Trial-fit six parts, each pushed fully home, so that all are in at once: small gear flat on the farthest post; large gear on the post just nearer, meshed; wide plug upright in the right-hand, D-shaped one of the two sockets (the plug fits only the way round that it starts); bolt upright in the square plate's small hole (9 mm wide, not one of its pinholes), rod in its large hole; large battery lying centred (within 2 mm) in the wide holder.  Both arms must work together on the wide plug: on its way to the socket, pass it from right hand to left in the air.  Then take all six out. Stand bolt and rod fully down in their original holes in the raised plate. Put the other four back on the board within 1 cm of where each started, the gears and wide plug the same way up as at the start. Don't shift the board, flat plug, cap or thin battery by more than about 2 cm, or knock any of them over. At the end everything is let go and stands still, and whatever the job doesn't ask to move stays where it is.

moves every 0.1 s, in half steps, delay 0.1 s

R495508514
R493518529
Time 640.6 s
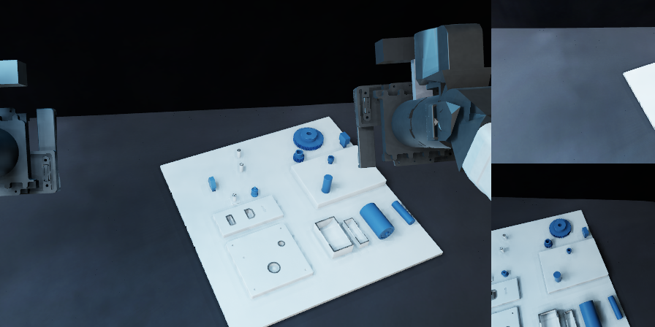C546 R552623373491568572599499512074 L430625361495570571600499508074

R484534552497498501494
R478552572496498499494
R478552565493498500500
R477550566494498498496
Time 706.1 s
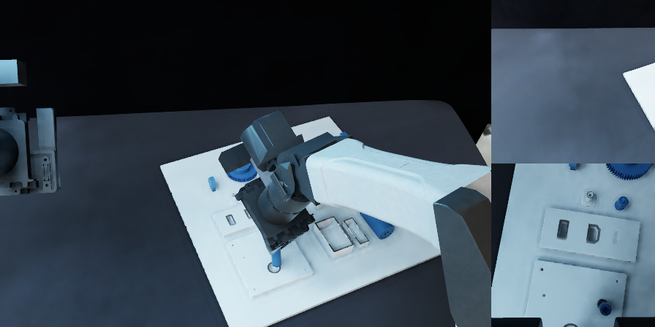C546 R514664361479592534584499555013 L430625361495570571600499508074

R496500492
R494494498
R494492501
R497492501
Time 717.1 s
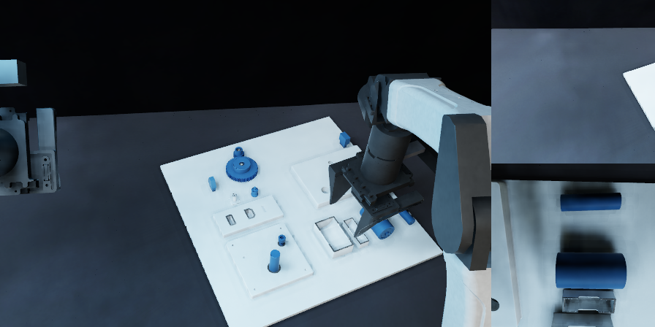C546 R545666379499600501543502410073 L430625361495570571600499508074

R511524498494504498500
R511518495494502498500
R509514494494502498500
R509512494494502498500
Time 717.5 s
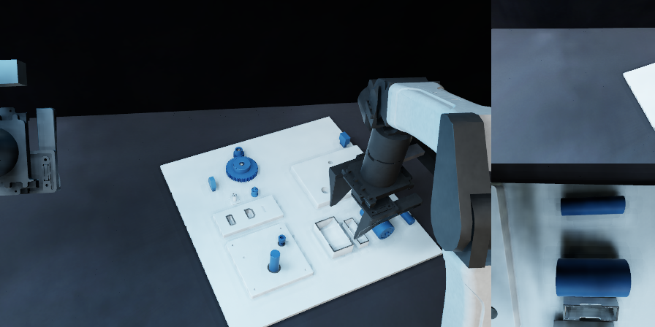C546 R545668380499600502542502409073 L430625361495570571600499508074

R509512494494502498500
R509512494494502498500
R507510493494502498500
R506508495
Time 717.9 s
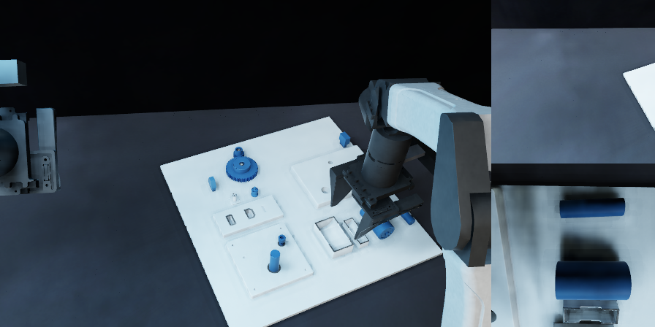C546 R546669380499600501542501409073 L430625361495570571600499508074

R503502495
R503500495
R503498495
R503498495
R502498497
R501498496
R501498496
hold
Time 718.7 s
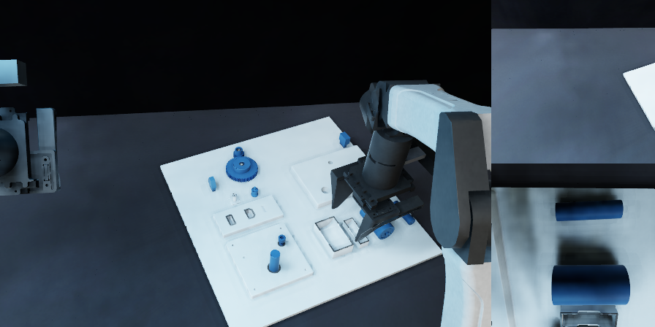C546 R546670379499600500542500409073 L430625361495570571600499508074

hold
hold
hold
hold
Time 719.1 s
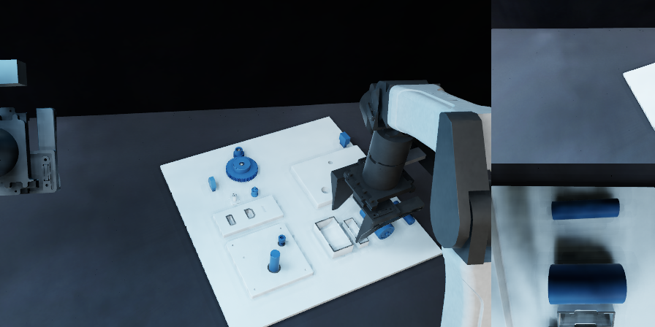C546 R546670379499600499542499409073 L430625361495570571600499508074

hold
R514500505
R527500506
R542500509503498499500
R548500511
R538500511503492499500
R530500513503490499500
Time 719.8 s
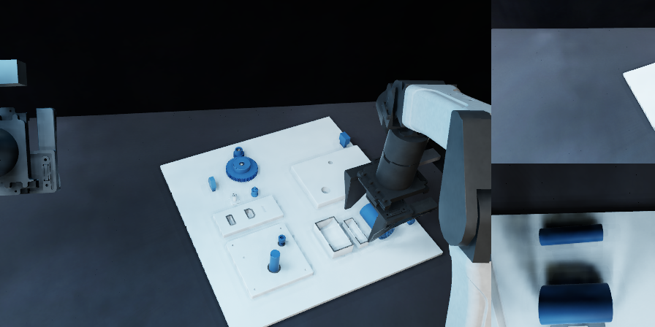C546 R553670379499600498538499408073 L430625361495570571600499508074

R524498514503490499500
R522496515503490499500
R522496515503492499500
R515496510503492499500
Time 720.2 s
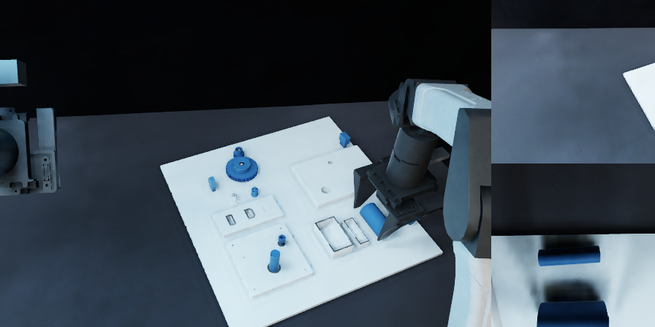C546 R556670381499600499540499408073 L430625361495570571600499508074

R513498509503492499500
R515498510503492499500
R518498512503494499500
R515498513503494499500
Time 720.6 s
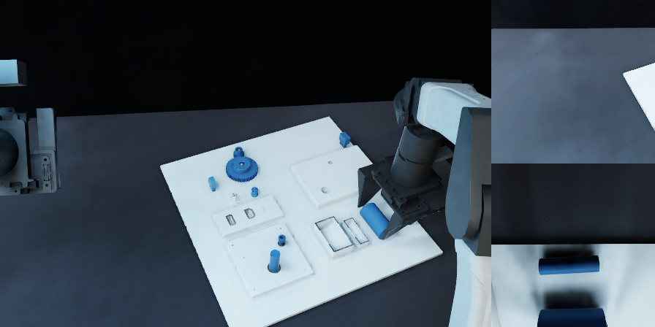C546 R558670381499600499540499409073 L430625361495570571600499508074

R510496510503494499500
R504496508503494499500
R503496507503494499500
R503496507503494499500
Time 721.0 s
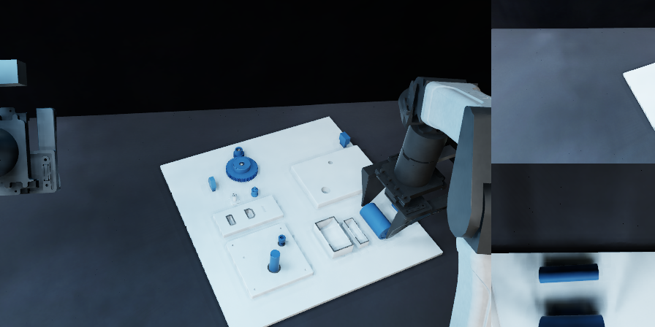C546 R560670382499600499540499408073 L430625361495570571600499508074

R503496507503494499500
R503496507
R502498504
hold
